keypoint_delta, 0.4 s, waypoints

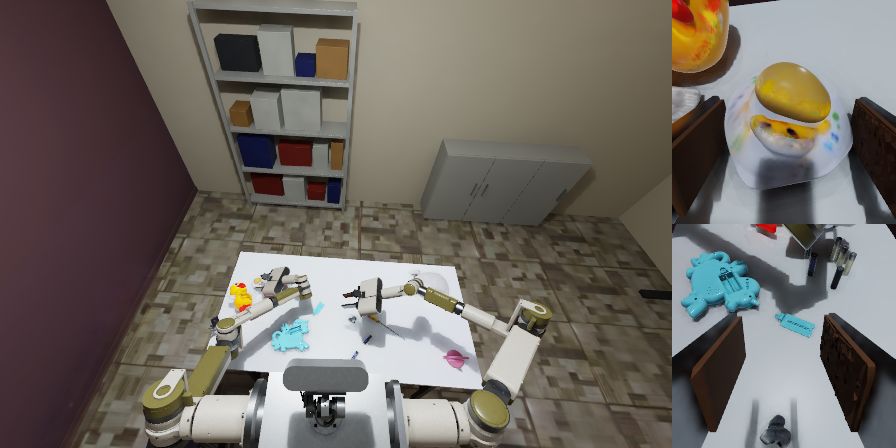R 70 1132 522, -78 62 12, 15 -1 99, 41. L -357 1297 693, -78 58 23, 29 0 96, 68. Camera 1317, 2 76 65, 100 -2 0

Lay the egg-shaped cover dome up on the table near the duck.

R498499499500500504498501495 L502497501498500491504500510
